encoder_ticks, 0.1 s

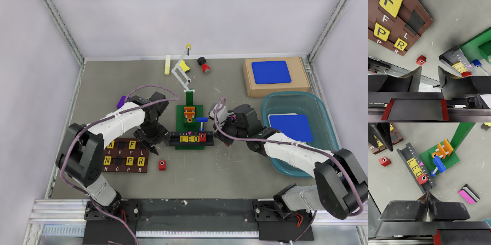R joints 33 76 37 0 -19 -16, 267 -77 94, 43 68 -59, 85 -53 0, 0. L joints -30 95 66 -60 0 -75, 224 135 74, -1 -1 -100, 71 -71 0, 48. Camera -167 8 959, 49 4 -87, 1 -100 -4
2419,2908,2465,2052,1827,1864,0,1703,3127,2796,1361,2052,1191,48

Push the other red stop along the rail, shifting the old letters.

2425,2915,2458,2081,1815,1862,0,1737,3125,2830,1331,2048,975,49
